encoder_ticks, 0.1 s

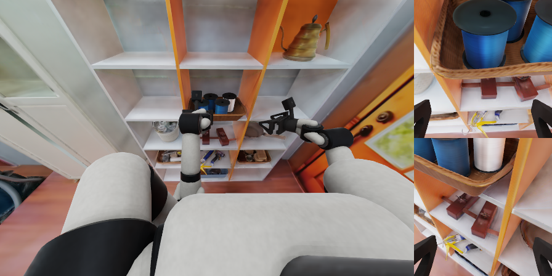R joints 18 38 32 -144 34 50 -37, 522 -237 -203, 77 51 -37, 55 -83 0, 89. L joints 10 -8 -22 -148 -15 82 6, 542 99 -190, 87 -3 -50, -3 -100 0, 89. Torso joints 638. Base. Camera 62 62 148, 70 0 -72, 0 -100 0
2249,2479,2408,413,2434,2616,1629,89,2164,1961,1797,366,1873,2987,2118,89,638,0,0,2048

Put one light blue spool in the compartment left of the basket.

2249,2479,2408,413,2434,2616,1629,89,2164,1962,1797,366,1873,2987,2118,89,638,10,1,2048
